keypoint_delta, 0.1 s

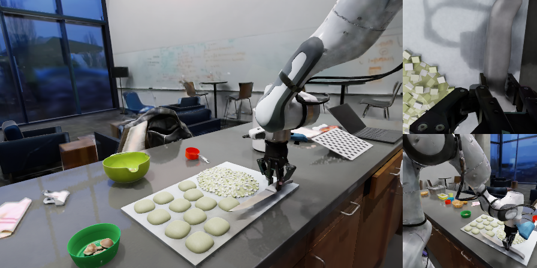R 235 394 749, 0 100 -3, 66 -2 -75, 29. Camera 429, -1 26 97, 100 4 0

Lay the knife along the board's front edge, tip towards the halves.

R501510503520499484482501527
